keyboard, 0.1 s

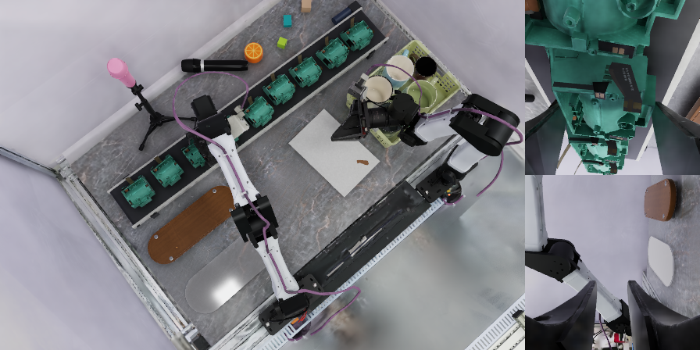R 200 1236 356, -100 3 -9, 2 100 1, 26. L -181 1318 327, -17 98 7, 60 16 -78, 66. Camera 1402, 0 98 19, 100 0 0

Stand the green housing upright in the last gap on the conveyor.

L> f1 x21
